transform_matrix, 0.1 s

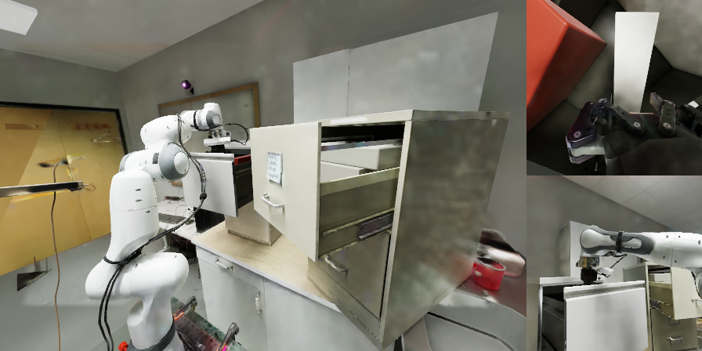R 568 235 546, 9 4 -100, -67 75 -3, 80. Camera -176 -552 734, 81 54 -23, 54 -84 -5
matrix: -0.741 -0.665 0.088 0.568 -0.665 0.746 0.036 0.235 -0.089 -0.032 -0.995 0.546; gripper: 0.080

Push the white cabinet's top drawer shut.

matrix: -0.732 -0.676 0.085 0.560 -0.677 0.736 0.023 0.226 -0.078 -0.040 -0.996 0.585; gripper: 0.079
